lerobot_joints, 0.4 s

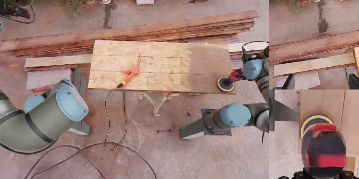R joints -84 -53 -136 -82 89 -89, 240 -611 871, 0 0 -100, 100 9 0, 42. L joints -46 -54 -110 -85 71 41, 378 555 1120, 49 -1 -87, -2 -100 0, 88. Camera -200 -3 1714, 36 1 -93, 4 -100 0
{"right_j1.pos": -83.6, "right_j2.pos": -52.8, "right_j3.pos": -136.5, "right_j4.pos": -81.9, "right_j5.pos": 88.6, "right_j6.pos": -89.0, "right_grip.pos": 48, "left_j1.pos": -46.1, "left_j2.pos": -54.1, "left_j3.pos": -109.8, "left_j4.pos": -84.9, "left_j5.pos": 71.1, "left_j6.pos": 41.1, "left_grip.pos": 100}

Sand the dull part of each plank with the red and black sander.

{"right_j1.pos": -70.8, "right_j2.pos": -62.3, "right_j3.pos": -131.9, "right_j4.pos": -77.1, "right_j5.pos": 88.9, "right_j6.pos": -76.1, "right_grip.pos": 2, "left_j1.pos": -46.1, "left_j2.pos": -54.1, "left_j3.pos": -109.8, "left_j4.pos": -84.9, "left_j5.pos": 71.1, "left_j6.pos": 41.1, "left_grip.pos": 100}
